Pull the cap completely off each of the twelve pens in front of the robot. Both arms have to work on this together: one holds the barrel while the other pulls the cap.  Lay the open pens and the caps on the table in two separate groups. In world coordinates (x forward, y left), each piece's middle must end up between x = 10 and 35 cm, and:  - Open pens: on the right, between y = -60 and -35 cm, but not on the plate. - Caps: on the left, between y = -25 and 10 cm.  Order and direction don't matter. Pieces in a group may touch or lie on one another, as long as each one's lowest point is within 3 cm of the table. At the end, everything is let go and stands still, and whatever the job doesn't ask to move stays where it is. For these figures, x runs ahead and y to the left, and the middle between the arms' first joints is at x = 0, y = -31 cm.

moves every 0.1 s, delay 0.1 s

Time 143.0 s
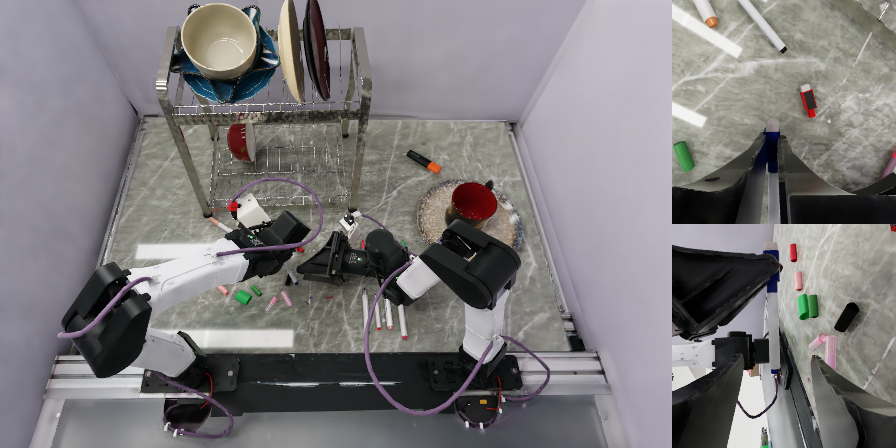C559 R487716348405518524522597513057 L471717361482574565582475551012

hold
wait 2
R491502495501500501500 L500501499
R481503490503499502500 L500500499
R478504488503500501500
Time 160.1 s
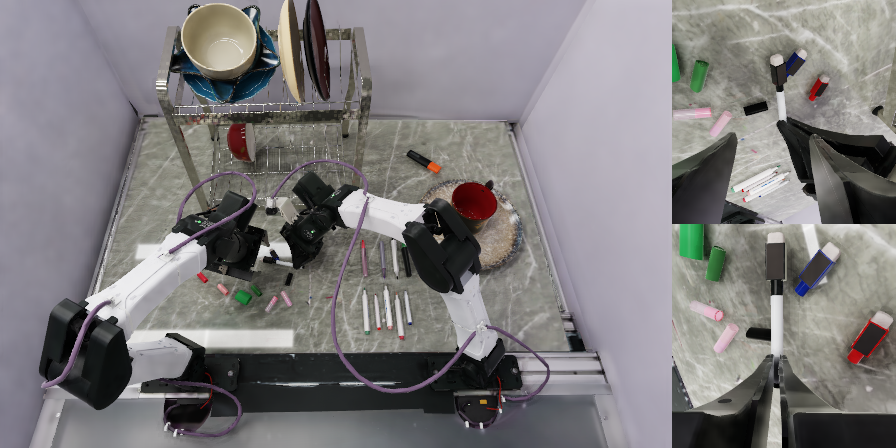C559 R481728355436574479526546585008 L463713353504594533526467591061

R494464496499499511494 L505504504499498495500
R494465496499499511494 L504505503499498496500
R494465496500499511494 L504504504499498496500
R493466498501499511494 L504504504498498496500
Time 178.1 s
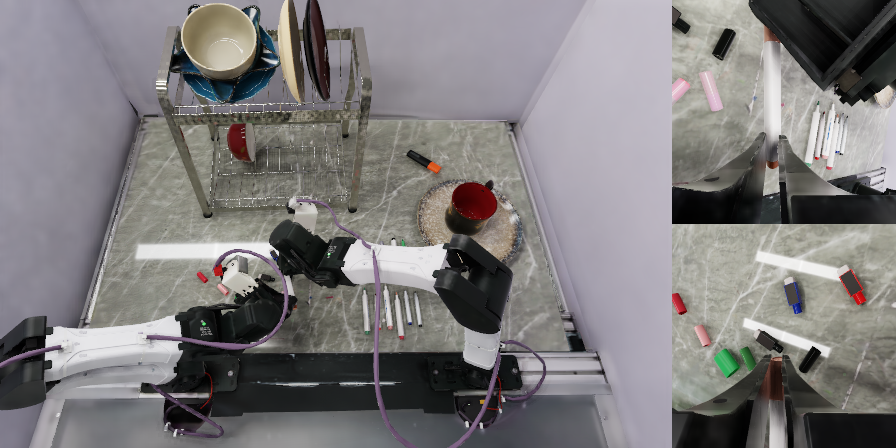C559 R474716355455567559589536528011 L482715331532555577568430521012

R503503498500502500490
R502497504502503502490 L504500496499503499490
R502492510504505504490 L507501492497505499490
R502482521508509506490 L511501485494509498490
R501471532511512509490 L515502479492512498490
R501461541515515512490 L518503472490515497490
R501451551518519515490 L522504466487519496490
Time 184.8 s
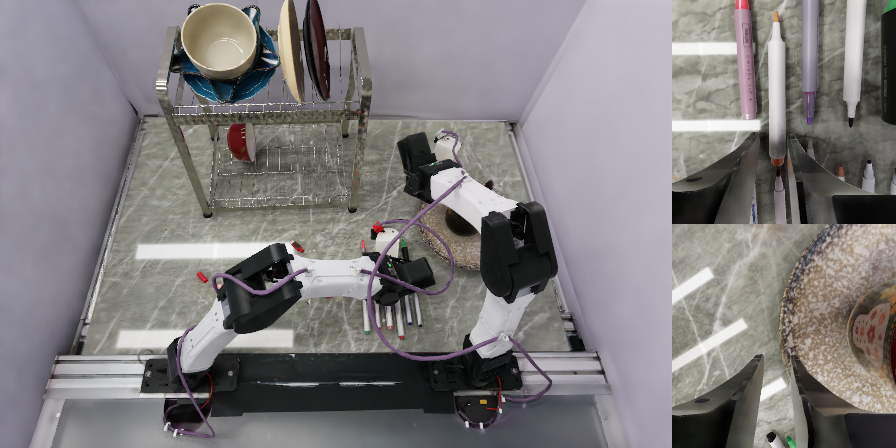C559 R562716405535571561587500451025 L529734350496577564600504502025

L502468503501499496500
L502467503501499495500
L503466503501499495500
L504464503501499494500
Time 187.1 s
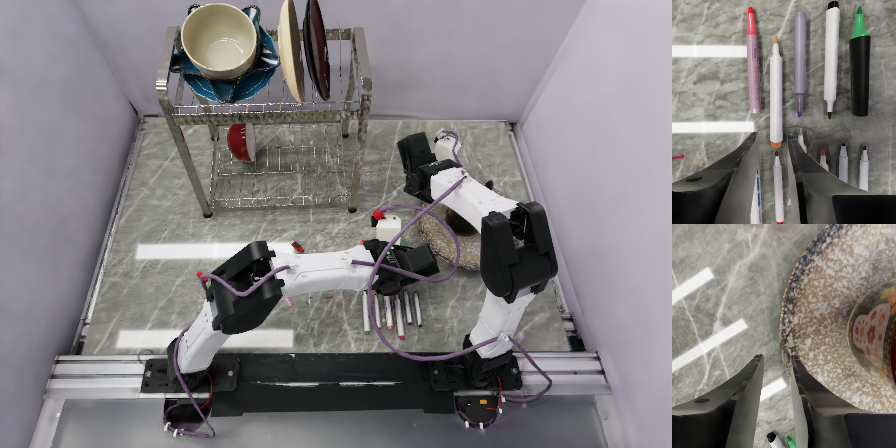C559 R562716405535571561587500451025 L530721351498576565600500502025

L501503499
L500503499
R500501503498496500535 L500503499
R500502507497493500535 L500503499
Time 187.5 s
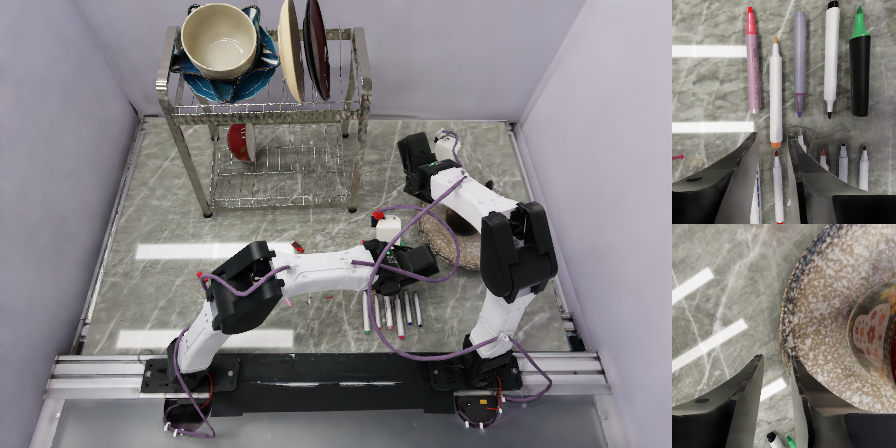C559 R562716405535571561587500451035 L530721351499576565600500503025

R499503515494486499525 L500503499
R498505520492481498500 L500503499
R496505523491476498500 L500503500
R495506523490473498500 L500503499
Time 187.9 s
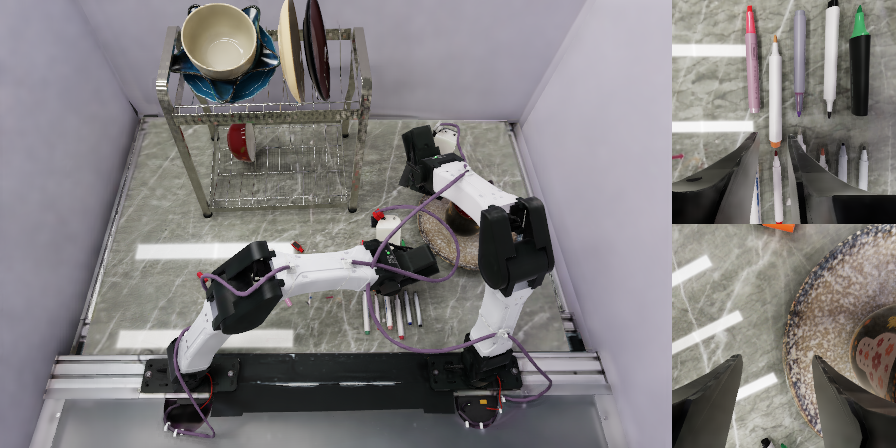C559 R562716411527574561593497463059 L530722351499576564600500503025

R495506521491471497500
R494506521491470497500
R494507519492469497500
R493507519492469497500
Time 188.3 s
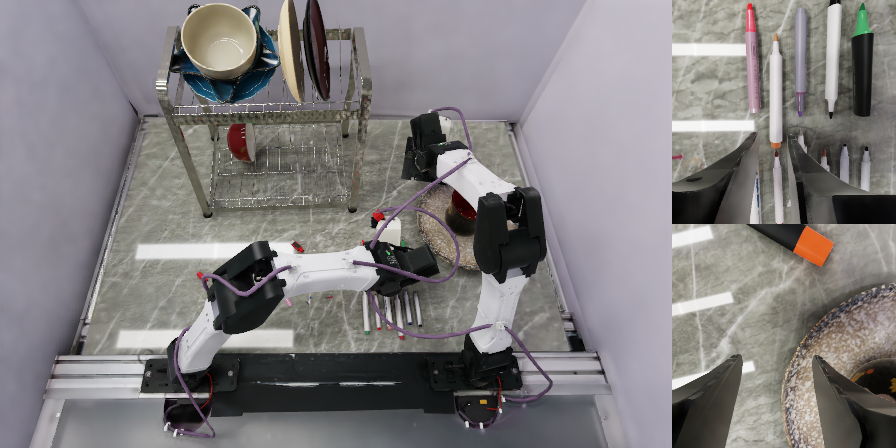C559 R562717418515578561598493484059 L530722351498577564600500503025

R494508518493468498500
R494507518494468498500
R493507518496468498500
R493507518497468498500
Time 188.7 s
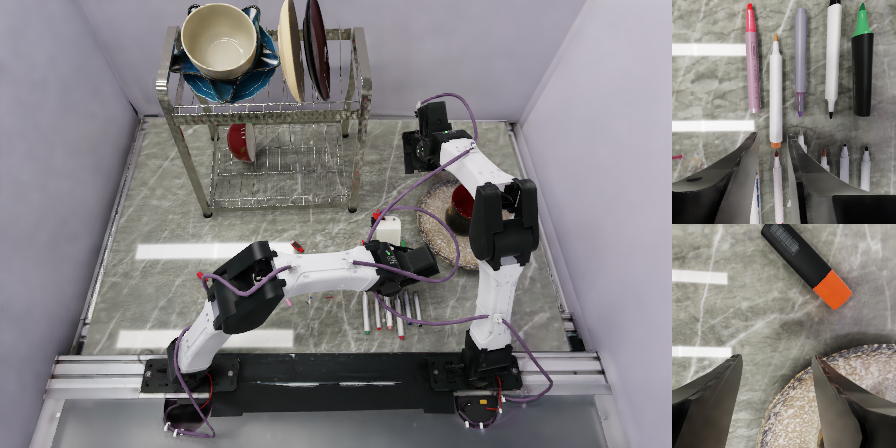C559 R562719427499580559599491515059 L530722351498577564600500503025

R492507518498468498500
R492506518499468499500
R492506518500468499500
R492506518501468500500
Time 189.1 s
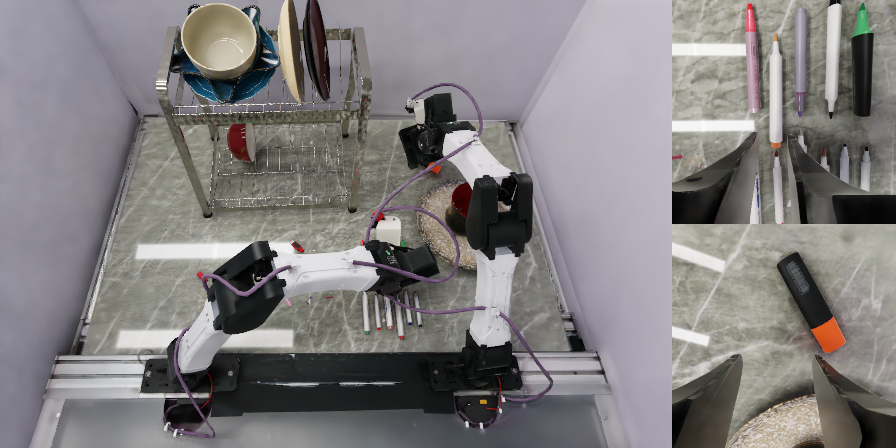C559 R562721434485580557591489541059 L530722351498577564600500503025

R492508517503468500500
R491509517504468500500
R491511515505469501500
R491511516506469501500
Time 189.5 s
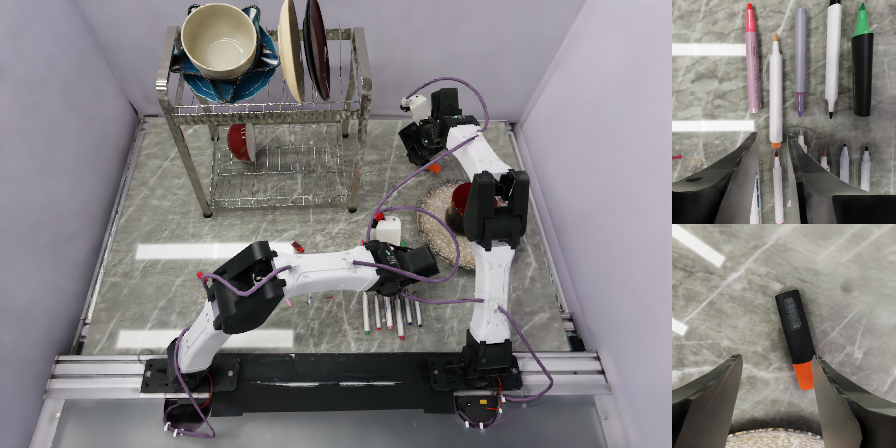C559 R562723442471578555577485563059 L530722351498577564600500503025

R491515514504476502500
R492516511502483502500
R492517507501489502500
R492515503500492503500
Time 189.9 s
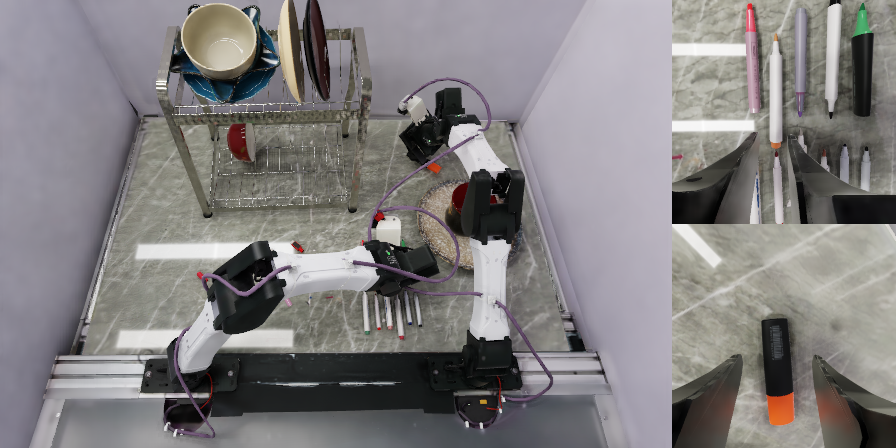C559 R562727447462576553566482573059 L530722351498577564600500503025

R493510502500494503500
R494507503500496503500
R495505504501497503500
R496507503500497503500
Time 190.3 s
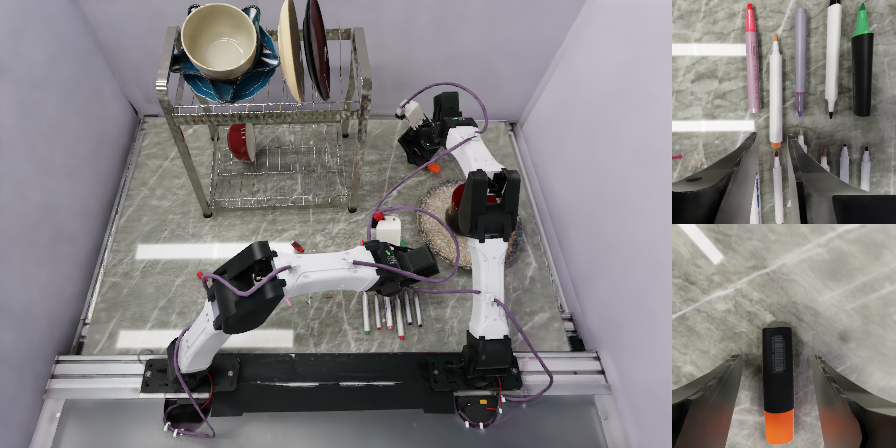C559 R561732447461577551563482576059 L530722351498577564600500503025

R496508502500497503500
R496508503501497503500
R495505501501498503500
R495502501501498503500
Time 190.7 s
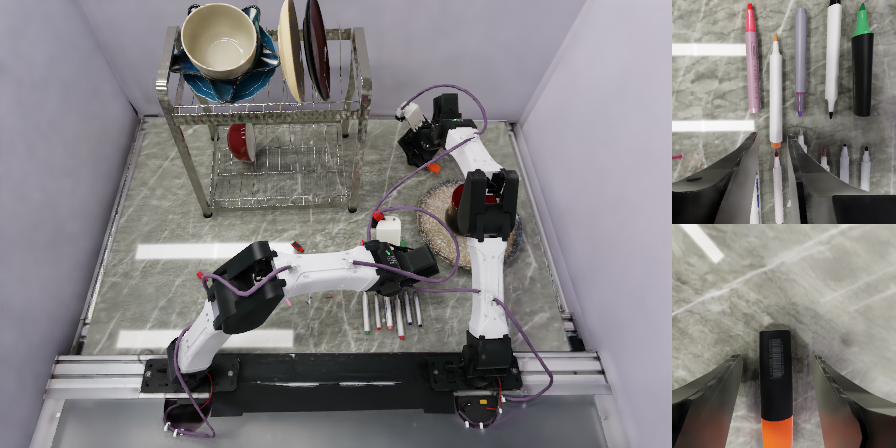C559 R562733448461577551563482576059 L530722351498577564600500503025

R494503500500498503500
R494503499500498503500
R494503499500498503500
R494503499500497503500
R495503499500498503500
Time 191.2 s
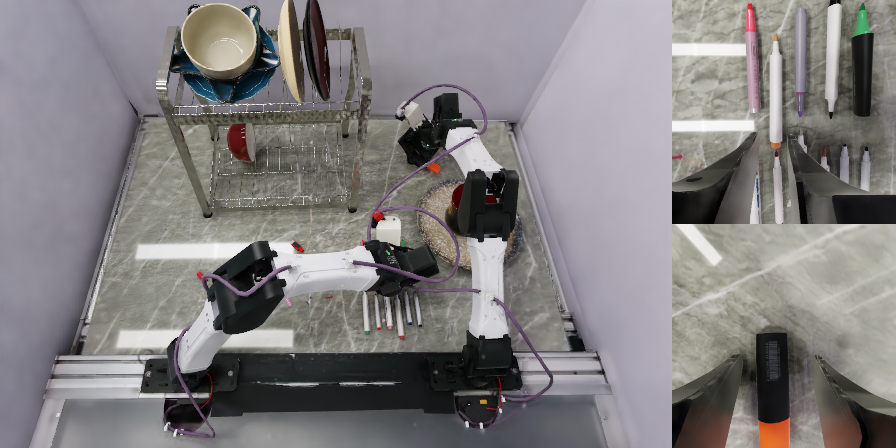C559 R561733449460576551562482576059 L530722351498577564600500503025

R496504498
R498504498
R499505497
R500503498
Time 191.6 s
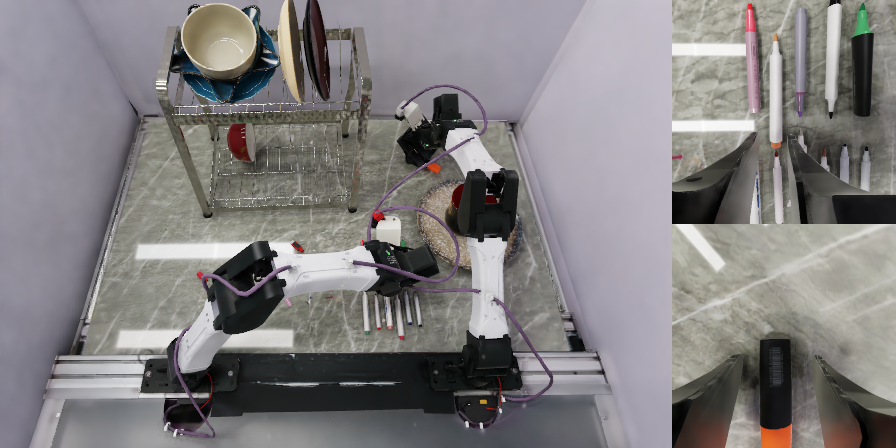C559 R560734449457575551562483577059 L530722351498577564600500503025

R501502498
R501502498
R501502498
R501502498
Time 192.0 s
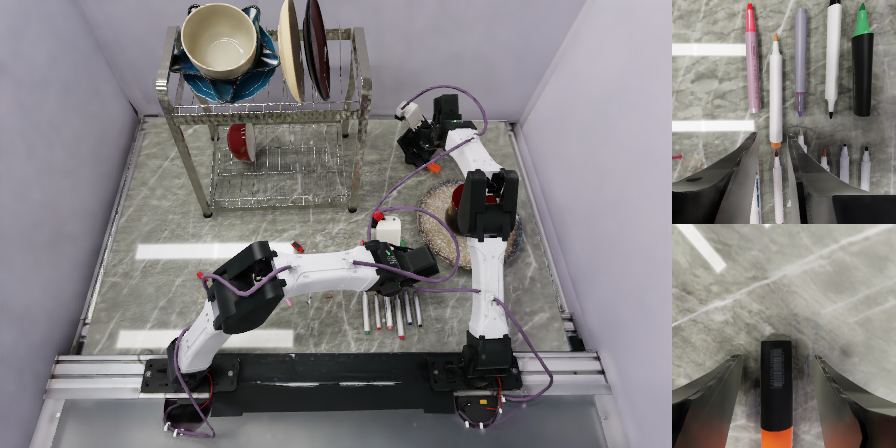C559 R560734449457574551561483577059 L530722351498577564600500503025

R501502498
R501502498
R501502498
R501502498
R501502498
R501502498
R501504498499500499460
R501506498498500499460
R501506499499500499460
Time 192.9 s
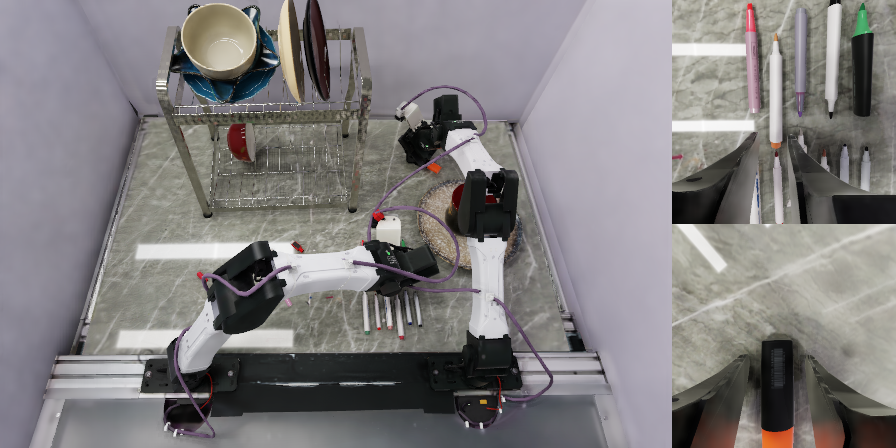C559 R560734448457575550562484577024 L530722351498577564600500503025

R501505500500500499476
R501505500500500499477
R501505500500500499477
R500493500
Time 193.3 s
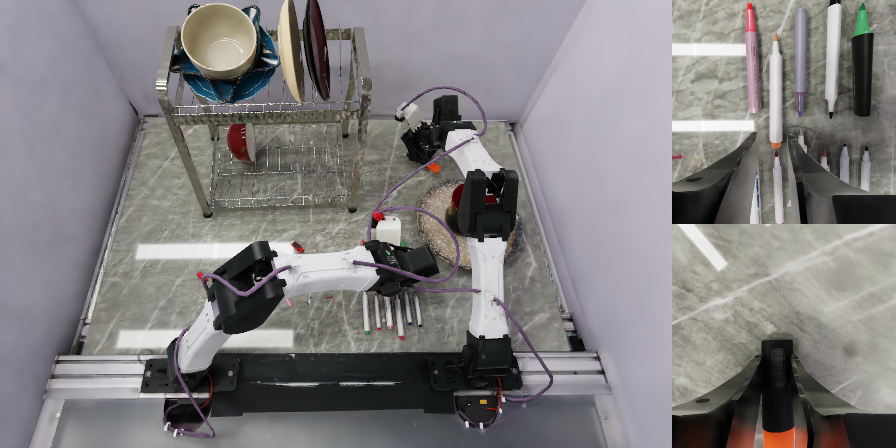C559 R560734448457575551562483577024 L530722351498577564600500503025

R500481500
R499467497497507501490
R498453496495514503490
R493446490496520506490
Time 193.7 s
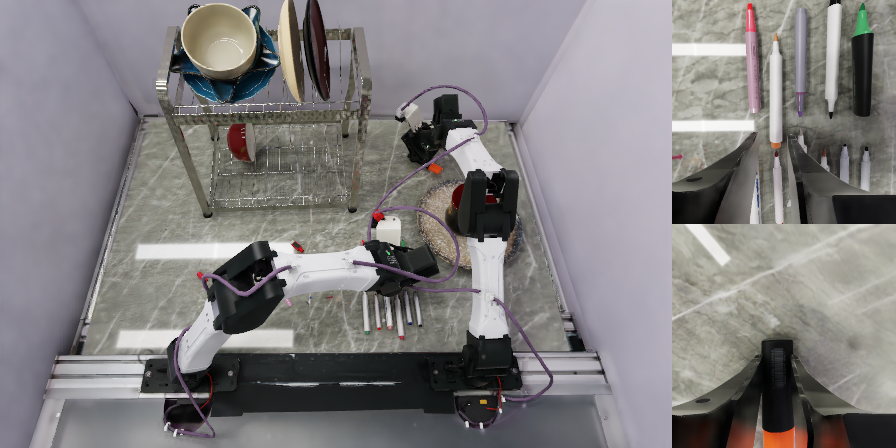C559 R561733447459577548564486576024 L530722351498577564600500503025

R488442483498523507490
R481449471498524508490 L498499501499501499540
R475449468501525508490 L496498502498503497540
R473452471505526509490 L492496502495506492529
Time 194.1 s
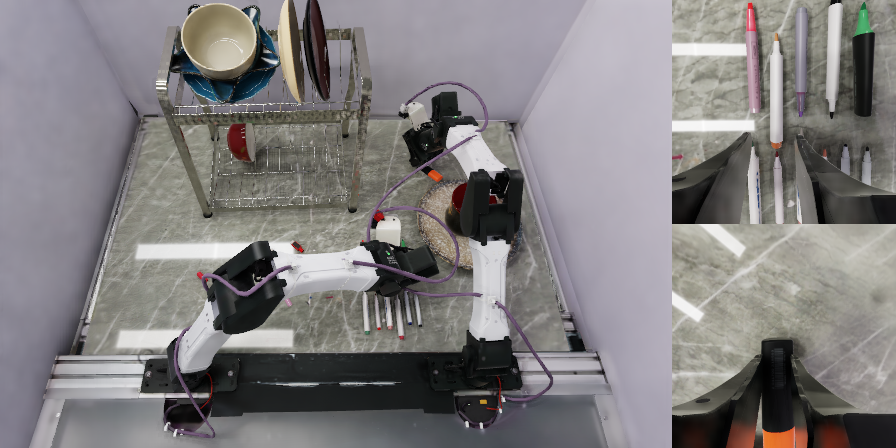C559 R560729437467582546578497562024 L530723351498577564600501503050

R474458476508527509490 L490489504493509486500
R476463478509528509490 L492478507492512480500
R477465480509528510490 L498472509492514476500
R477464481510528510490 L502473508493517475500
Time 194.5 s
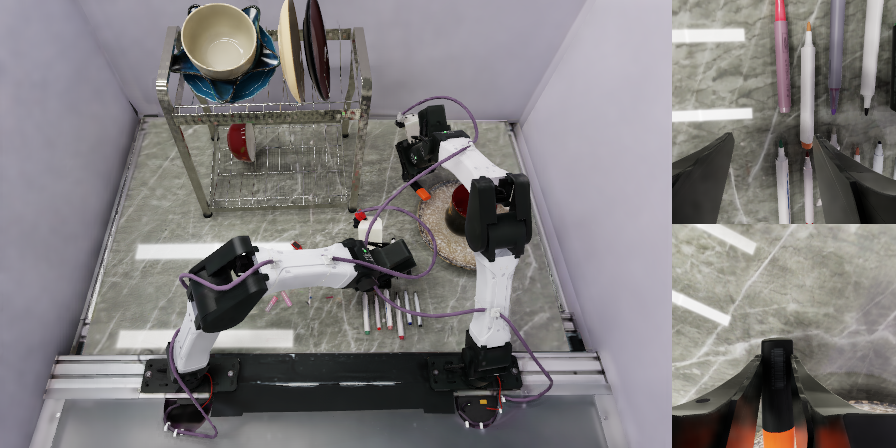C559 R553727422475584548590503543024 L521725351505582557600494499066

R476463481511529511490 L503478505493518476500
R476464480512529511490 L502481503494519476500
R476465480512529512490 L503480503494520475500
R476467479513529512490 L503478504495520474500
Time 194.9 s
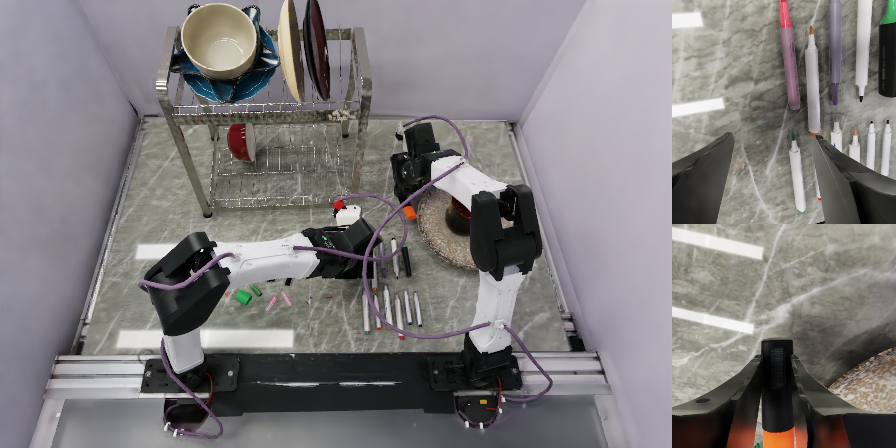C559 R547726409483584552598507520024 L516723353526584548597475491066

R477468480513529513490 L504475504496520473500
R477469479513529513490 L504474504498520472500
R477469479513529513490 L503474502499520472500
R477470478514530514490 L502472502500520472500
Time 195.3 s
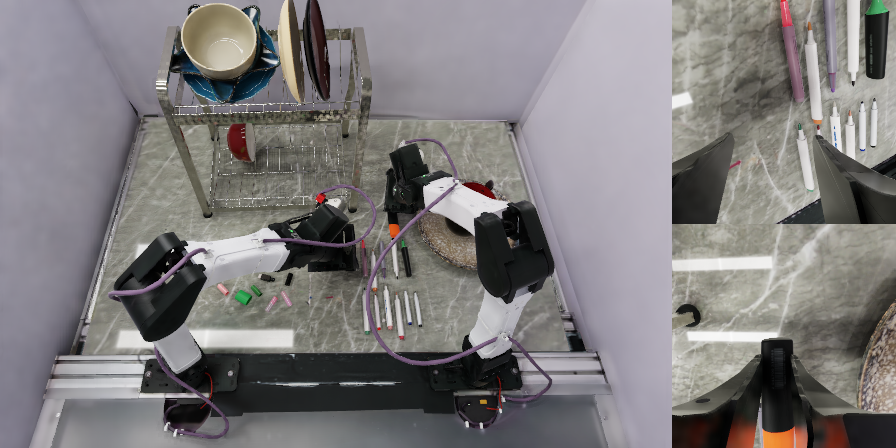C559 R540725395492582557599514494024 L510722355549579537587454484066

R477472477514530514490 L502471502500520472500
R478473476514530514490 L502470502501521471500
R479474476514530515490 L501470501502521470500
R480475475514530515490 L499470500503520470500
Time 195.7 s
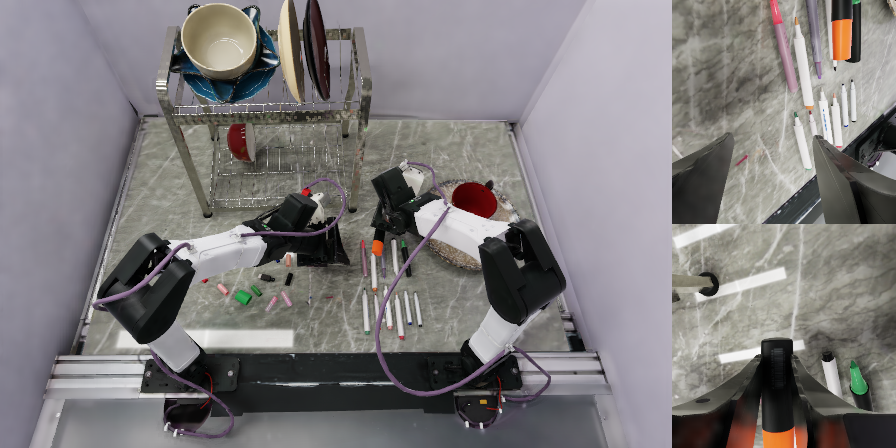C559 R534724384499579561595521475024 L507720356565571528576438480066

R482477473514530515490 L498469499504520469500
R489478484512524511490 L503470498506517475500
R492480485511523510490 L504473496507516477500
R494481487511522510490 L504477494507515479500
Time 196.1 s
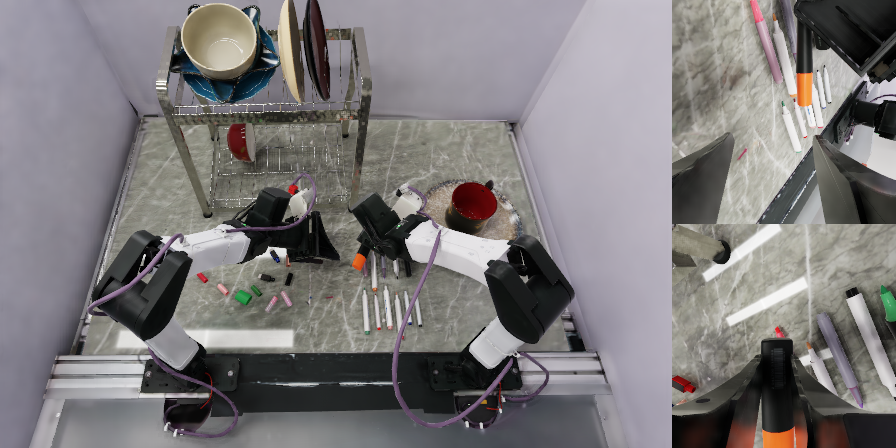C559 R527722373505575566584533457024 L503716358582555519558422476066

R494482484510521509490 L502481493506515479500
R495482488509515507490 L501484496505512484500
R497482493509514506490 L505487496505510487500
R499482495509513506490 L508490494505509491500
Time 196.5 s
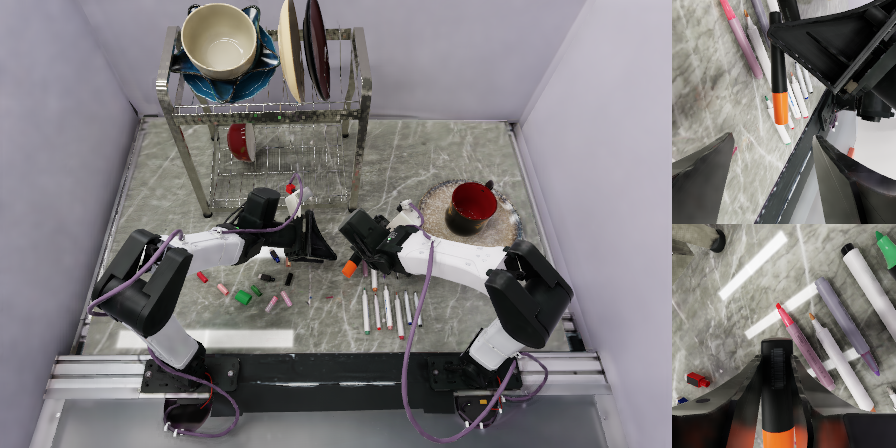C559 R525721368510573568575539447024 L503714356589544514546416471066

R498482494509512505490 L507492494504507492500
R497483493508510505490 L507494494503506494500
R499483495508509504490 L506495494502506494500
R499483497508509504490 L507495494502506495500
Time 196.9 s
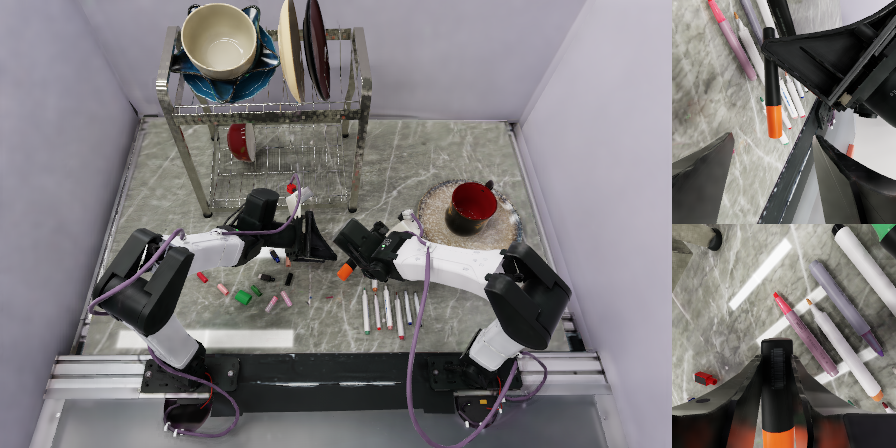C559 R523721365513571569570543442024 L503714356590541514544416469066

R499483497508508504490 L507496494502506495500
R498483496508507504490 L508496493502506495500
R499483499507506503490 L507496493502505495500
R500484501507505502490 L506495494501505495500
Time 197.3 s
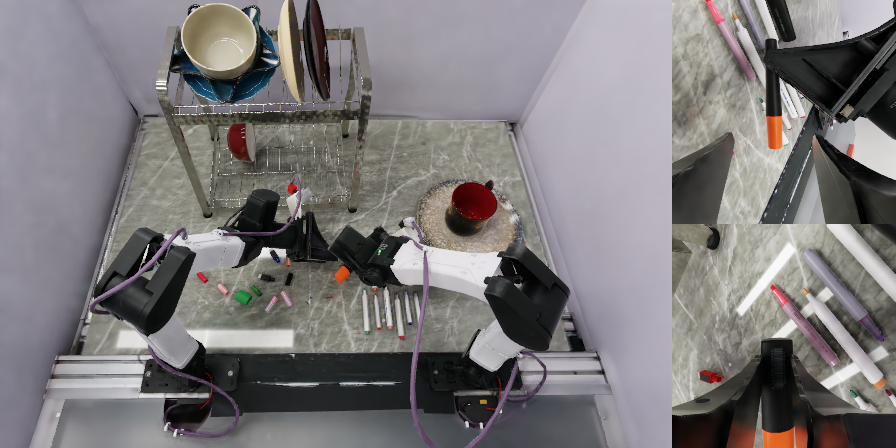C559 R522721362515570570566546440024 L504714356590541514543415468066

R501484504506504501490 L506495495502505495500
R501484505506503501490 L506494496502505496500
R500484505506502501490 L505494496502505496500
R499484505506502501490 L504495495501505496500
